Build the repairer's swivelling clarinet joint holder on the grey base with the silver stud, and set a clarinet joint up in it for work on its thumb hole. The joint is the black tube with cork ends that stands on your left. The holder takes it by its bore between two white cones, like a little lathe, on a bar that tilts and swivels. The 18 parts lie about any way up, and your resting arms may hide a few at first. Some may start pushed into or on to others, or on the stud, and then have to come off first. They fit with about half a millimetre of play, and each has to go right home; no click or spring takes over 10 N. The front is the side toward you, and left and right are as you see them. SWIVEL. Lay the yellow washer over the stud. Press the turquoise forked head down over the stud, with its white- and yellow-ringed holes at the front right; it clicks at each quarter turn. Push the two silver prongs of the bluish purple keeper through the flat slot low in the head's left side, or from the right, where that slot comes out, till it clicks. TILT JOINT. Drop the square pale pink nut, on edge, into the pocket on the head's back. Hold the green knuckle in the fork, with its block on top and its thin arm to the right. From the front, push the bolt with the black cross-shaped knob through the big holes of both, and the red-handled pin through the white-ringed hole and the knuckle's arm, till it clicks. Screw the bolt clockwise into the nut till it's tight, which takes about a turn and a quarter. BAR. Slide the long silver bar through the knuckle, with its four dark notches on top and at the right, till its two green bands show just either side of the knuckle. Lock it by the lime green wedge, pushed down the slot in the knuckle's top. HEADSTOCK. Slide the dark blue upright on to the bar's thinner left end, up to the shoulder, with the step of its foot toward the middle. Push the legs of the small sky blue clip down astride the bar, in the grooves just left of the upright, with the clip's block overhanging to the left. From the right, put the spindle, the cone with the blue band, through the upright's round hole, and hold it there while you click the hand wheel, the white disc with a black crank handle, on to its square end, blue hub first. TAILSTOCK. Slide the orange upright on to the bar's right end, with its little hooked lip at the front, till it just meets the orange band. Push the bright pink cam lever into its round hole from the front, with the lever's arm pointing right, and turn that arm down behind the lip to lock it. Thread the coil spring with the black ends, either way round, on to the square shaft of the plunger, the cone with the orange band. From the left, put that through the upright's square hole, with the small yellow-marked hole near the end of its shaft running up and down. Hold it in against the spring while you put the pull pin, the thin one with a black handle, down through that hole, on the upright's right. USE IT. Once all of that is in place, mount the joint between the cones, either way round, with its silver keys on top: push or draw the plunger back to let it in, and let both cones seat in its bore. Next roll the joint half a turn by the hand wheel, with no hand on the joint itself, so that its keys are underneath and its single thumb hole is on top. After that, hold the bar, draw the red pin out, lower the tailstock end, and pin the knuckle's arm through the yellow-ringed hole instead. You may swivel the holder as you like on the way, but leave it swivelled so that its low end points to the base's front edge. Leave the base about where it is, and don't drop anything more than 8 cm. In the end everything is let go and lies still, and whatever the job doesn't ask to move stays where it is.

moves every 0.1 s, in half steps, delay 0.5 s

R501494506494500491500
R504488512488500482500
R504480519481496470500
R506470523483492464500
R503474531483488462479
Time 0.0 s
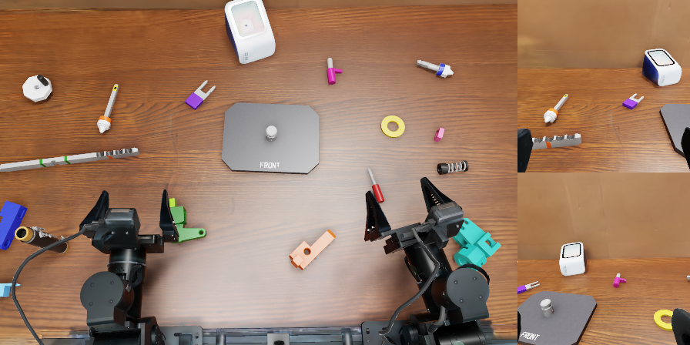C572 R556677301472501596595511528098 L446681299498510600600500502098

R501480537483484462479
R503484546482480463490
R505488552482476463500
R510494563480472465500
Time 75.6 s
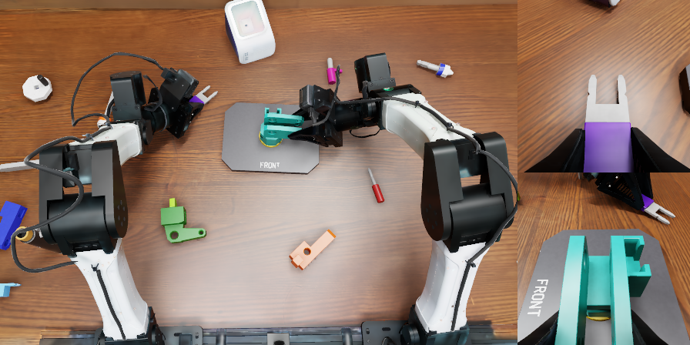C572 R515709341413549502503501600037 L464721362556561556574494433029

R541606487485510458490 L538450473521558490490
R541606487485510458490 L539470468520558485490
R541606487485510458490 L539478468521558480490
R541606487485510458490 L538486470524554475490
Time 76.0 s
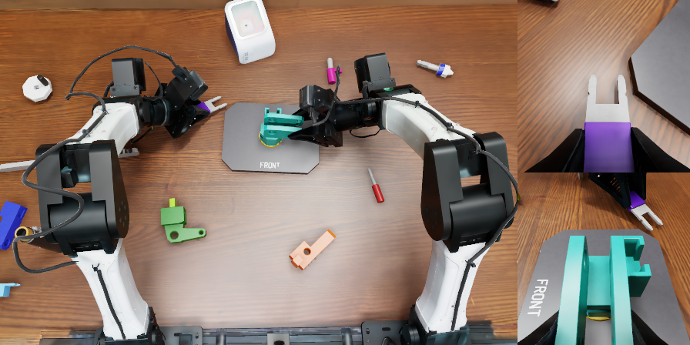C572 R515709341413549502503501600037 L469717356564567537556492417029

R541606487485510458490 L534486475526550472490
R541606487485510458490 L528482488525536474490
R541606487485510458490 L526478494525530474490
R541606487485510458490 L526474494523524474490
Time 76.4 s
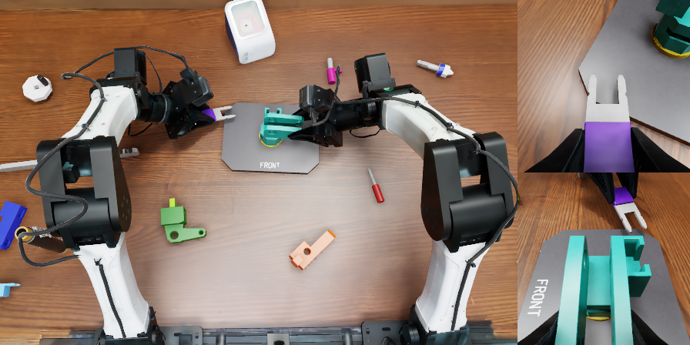C572 R515709341413549502503501600037 L473714350574565518532491406029

R541606487485510458490 L525474495520522475490
R541606487485510458490 L522476496517518475490
R541606487485510458490 L522474503516512480490
R541606487485510458490 L523472506514506483490
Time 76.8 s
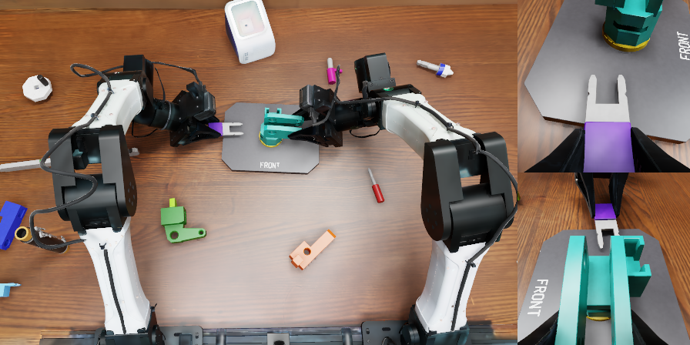C572 R515709341413549502503501600037 L477718344581558503510491401029

R541606487485510458490 L525470510512502486490
R541606487485510458490 L523472509508502488490
R541606487485510458490 L517472504505500489490
R541606487485510458490 L511472502502498489490
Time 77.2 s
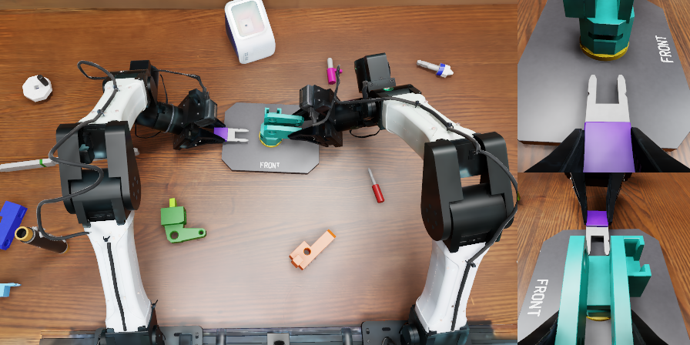C572 R515709341413549502503501600037 L480718342586552496499495400030

R541606487485510458490 L505472503502498489490
R541606487485510458490 L506474502501498491490
R541606487485510458490 L506474502502498489490
R541606487485510458490 L505474503502498489490
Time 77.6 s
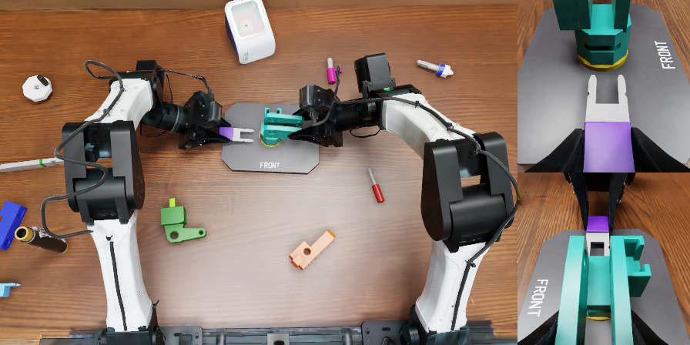C572 R515709341413549502503501600037 L483718342586550495495499400030

R541606487485510458490 L504476501501498491490
R541606487485510458490 L502480501502498494490
R541606487485510458490 L502484501
R541606487485510458490 L500486500
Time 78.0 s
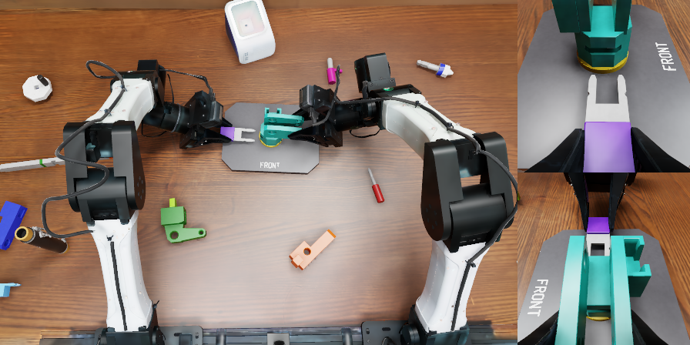C572 R515709341413549502503501600037 L483718342587550496495499400030

R541606487485510458490 L500488500
R541606487485510458490 L499488502
R541606487485510458490 L499490502
R541606487485510458490 L499496502
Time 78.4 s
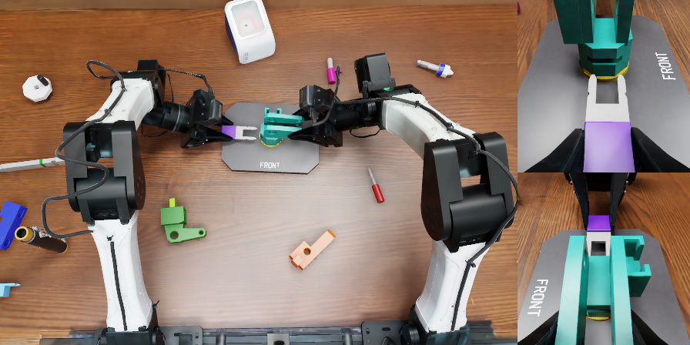C572 R515709341413549502503501600037 L484717342589546496496499400030

R541606487485510458490
R541606487485510458490
R541606487485510458490
R541606487485510458490 L502502501
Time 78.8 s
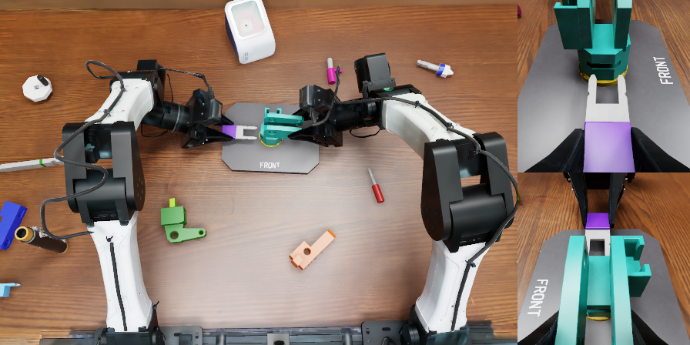C572 R515709341413549502503501600037 L484715342589546496496499400030

R541606487485510458490 L503500502
R541606487485510458490 L506500502
R541606487485510458490 L508500503
R541606487485510458490 L509500501
R541606487485510458490 L508500498
R541606487485510458490 L504500498
R541606487485510458490
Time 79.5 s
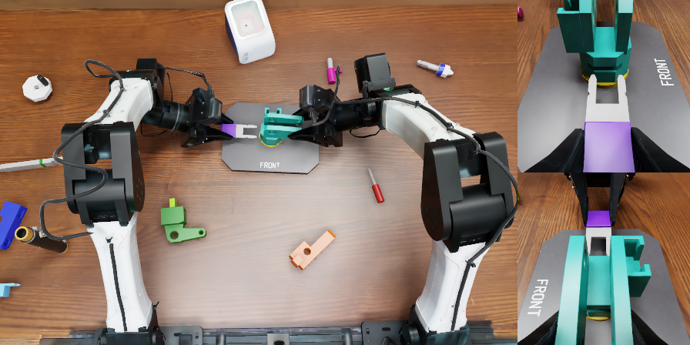C572 R515709341413549502503501600037 L484715342589546497497500400030

R541606487485510458490
R541606487485510458490
R541606487485510458490
R541606487485510458490
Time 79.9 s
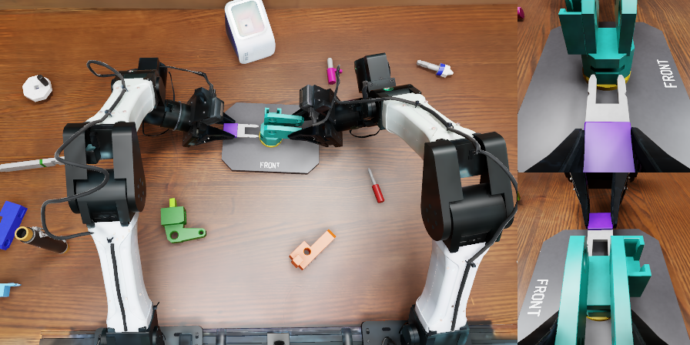C572 R515709341413549502503501600037 L485715343589546497497500400030

R541606487485510458490 L500498500
R541606487485510458490 L500498500
R541606487485510458490 L503498499
R541606487485510458490 L504498501
R541606487485510458490
R541606487485510458490
R541606487485510458490
R541606487485510458490
R541606487485510458490
R541606487485510458490
R541606487485510458490
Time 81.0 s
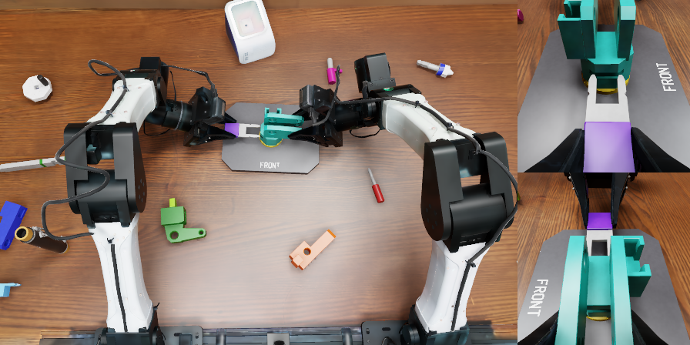C572 R515709341413549502503501600037 L486714343589546497497500400030

R541606487485510458490
R541606487485510458490
R541606487485510458490 L500500500
R541606487485510458490 L501498498
R541606487485510458490 L504498498
R541606487485510458490 L506498499
R541606487485510458490 L507496500
R541606487485510458490 L508496498
R541606487485510458490 L508496498
R541606487485510458490 L507498500
R541606487485510458490 L507500500
R541606487485510458490 L506498499
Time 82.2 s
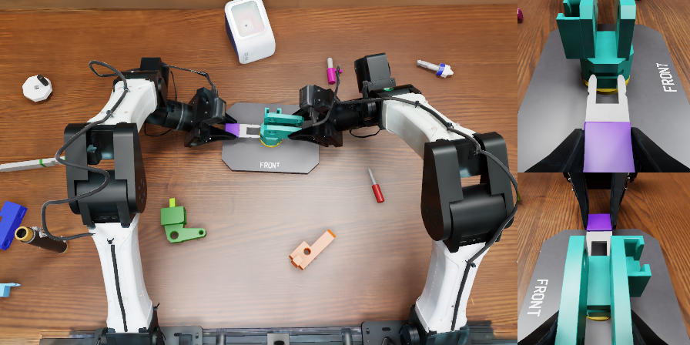C572 R515709341413549502503501600037 L486715342589546497497500400030

R541606487485510458490 L504498498
R541606487485510458490
R541606487485510458490
R541606487485510458490
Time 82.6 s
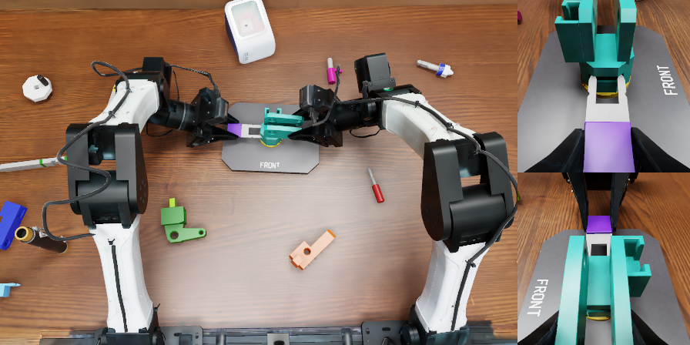C572 R515709341413549502503501600037 L487715342589546497497500400030

R541606487485510458490
R541606487485510458490
R541606487485510458490
R541606487485510458490 L503500502
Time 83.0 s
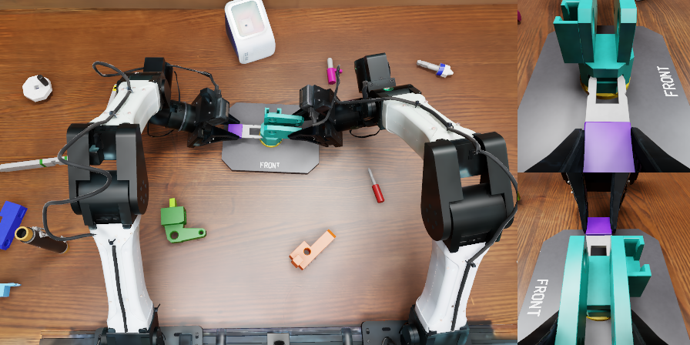C572 R515709341413549502503501600037 L488715342589546497497500400030

R539606485485510458490 L506500502
R539606485485510458490 L509500501
R541606487484510460490 L508500498
R541606487485510458490 L508500498
R539606485485510458490 L508500498
R539606485485510458490 L513500499
R539606485484510460490 L518500498
R539606485485510458490 L520500499
R539606485485510458490 L521500497
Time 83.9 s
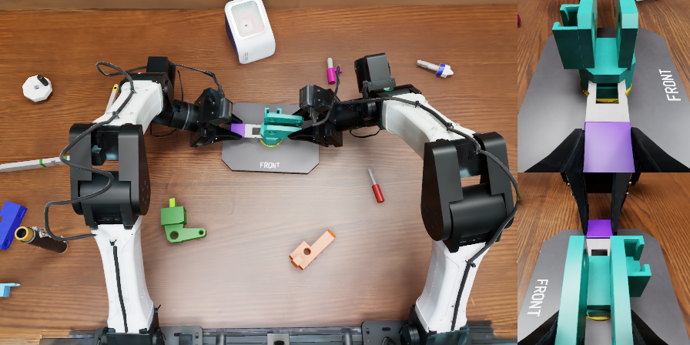C572 R515709341413549502503501600037 L489715342589546497496501400030

R539606485485510458490 L521500497
R541606487485510458490 L521500497
R539606485485510458490 L524500497
R539606485485510458490 L527500496
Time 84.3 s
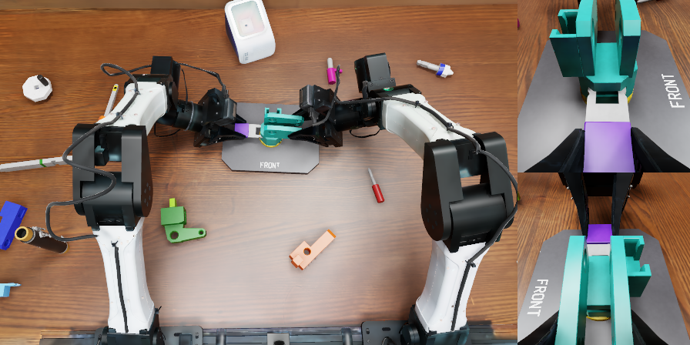C572 R515709341413549502503501600037 L492715342589546497496501400030

R535604485484510460490 L525496495497502498490
R531602483485508461490 L524492493496504495490
R527600482484508463490 L526490491497506493490
R524600480484506463490 L527486489497506491490
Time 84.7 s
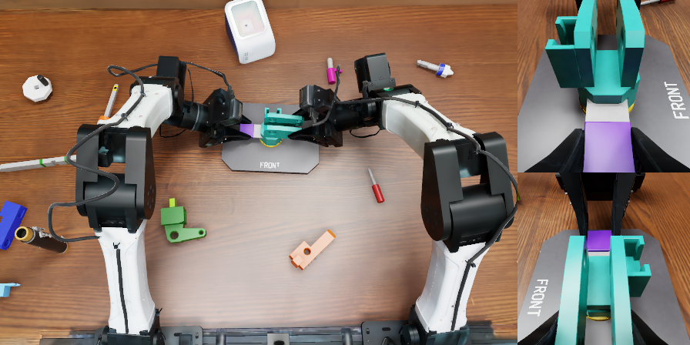C572 R515709341413549502503501600037 L494715342589546498497501400030

R519596479485504465490 L532482488498508489490
R517596478485504465490 L537480484497510486490
R513594477485504468490 L543476483499510484490
R510592475485502468490 L550474481498512482490
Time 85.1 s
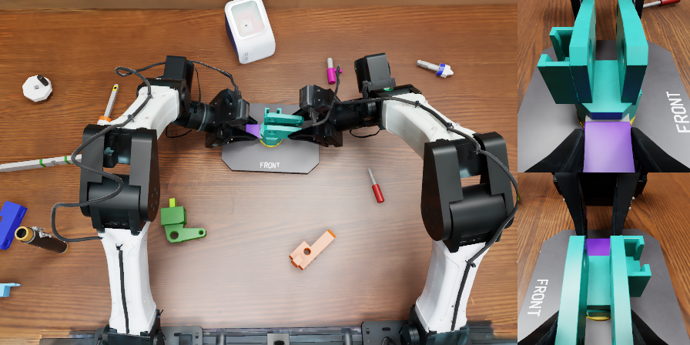C572 R515709341413549502503501600037 L497715342588547497496501400030

R506590473484502470490 L553472476496514481490
R506590473484502470490 L553470476496514481490
R502588472486500471490 L559468475497516479490
R500586471486500471490 L562466472499516477490
R497586469485498473490 L568462471497518476490
R495584468485498473490 L570460468498518474490
R494584469486498474490 L572460469498518474490
R494584469486498474490 L570462468498518474490
R495584468485498473490 L570460468495518475490
R495584468485498473490 L571462466495518475490
R494584469486498474490 L570462468498518474490
R494584469486498474490 L570460468498518474490
R495584468485498473490 L571462466495518475490
R495584468485498473490 L571462466495518475490
R497568476489498478490 L554470474496514481490
R498554482491498482490 L544476479499512484490
R499544484493500485490 L536482483499510487490
R499536487493500488490 L528486488500508490490
R501532488495500489490 L522488489500506493490
R500526490494500491490 L518492491499504494490
R501522491496500492490 L515494493498504496490
R502516494496500495490 L509498494499502497490
R501512496 L505500496500502500490
R501512496496500495522 L505500496498502499522
R501514496497500493522 L505498496498502499522
R501514496497500493519 L507500497498502499518
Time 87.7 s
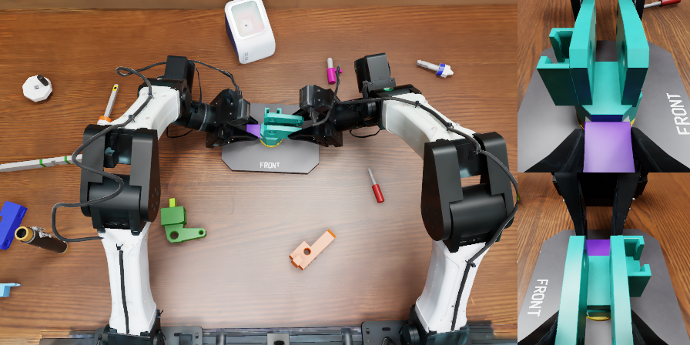C572 R515709341413549502503501600037 L497715342588547497497500400030

R499506494
R496502492
R496502492
R499500494 L496500502
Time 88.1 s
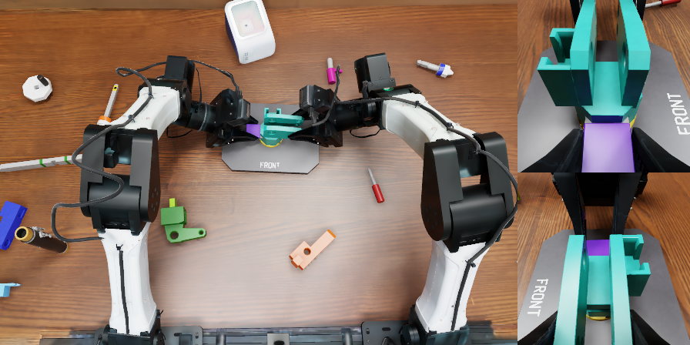C572 R515710341414550503503501600047 L498715342588547497497501400041

R501498498501500503500 L492500504
R502496501 L494498505
R502494501 L497500508
R502494501 L499500509
